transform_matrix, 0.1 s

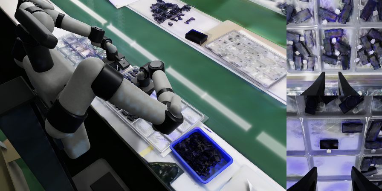R 371 -3 93, 3 2 -100, -3 100 2, 42. L 359 202 108, 0 -14 -99, -100 -2 0, 16. Camera -160 -621 981, 44 51 -74, 76 -65 0
right matrix: -0.999 -0.035 0.031 0.371 -0.034 0.999 0.020 -0.003 -0.031 0.019 -0.999 0.093; gripper: 0.042
left matrix: 0.017 -1.000 -0.001 0.359 -0.990 -0.017 -0.138 0.202 0.138 0.004 -0.990 0.108; gripper: 0.016

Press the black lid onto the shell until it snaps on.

right matrix: -0.999 -0.019 0.026 0.371 -0.019 1.000 -0.002 -0.006 -0.026 -0.002 -1.000 0.093; gripper: 0.043
left matrix: 0.016 -1.000 -0.001 0.358 -0.990 -0.016 -0.138 0.202 0.138 0.003 -0.990 0.108; gripper: 0.018
